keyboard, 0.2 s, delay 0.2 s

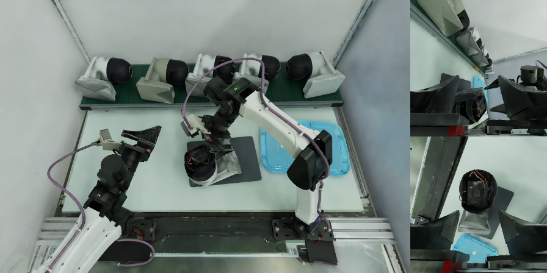R -1 746 402, -53 79 -29, -44 4 90, 86. L -186 716 429, 22 4 97, 41 -91 -5, 86. Camera 951, -2 86 51, 100 2 0

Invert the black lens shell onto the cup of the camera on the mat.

R> a1 f6 s2 e1
